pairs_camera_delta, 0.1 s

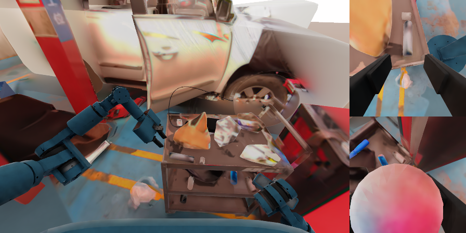R 435 351 673, 34 45 82, 69 47 -55, 51. L -63 121 710, 54 72 43, -22 62 -75, 50. Base. Camera 1398, 1 -77 -63

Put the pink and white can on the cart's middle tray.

R: position x=-30 y=+26 z=+36 rotation rx=+0.4 ry=-8.6 rz=-6.9 grip=-41 | L: position x=+0 y=+0 z=+0 rotation rx=-0.1 ry=+0.1 rz=+0.1 grip=-1 | base forward=+0 left=+0 turn_left=+0.0
